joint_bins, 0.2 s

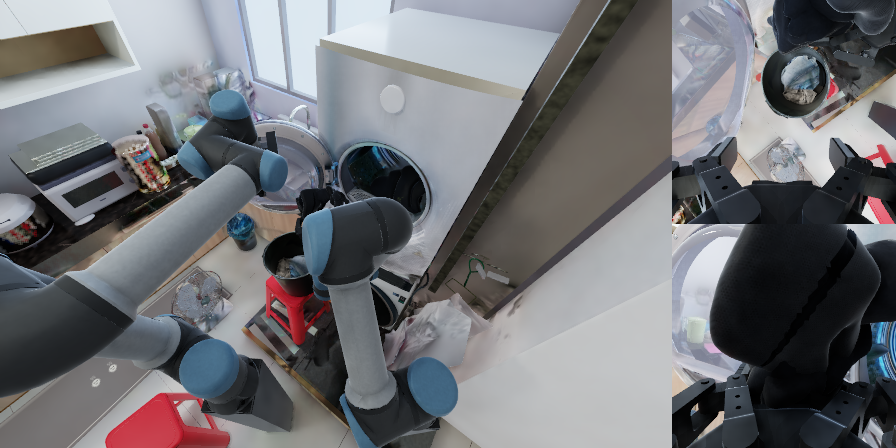R joints -158 -51 126 -254 -98 -13, 519 87 69, 96 29 -1, 28 -93 23, 41. L joints -204 -102 103 -105 -84 52, 489 233 212, 25 1 -97, -93 -28 -25, 81. Camera -128 -27 752, 65 2 -76, 6 -100 3

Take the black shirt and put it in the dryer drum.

126 129 126 118 108 158 9 134 132 152 103 126 118 252
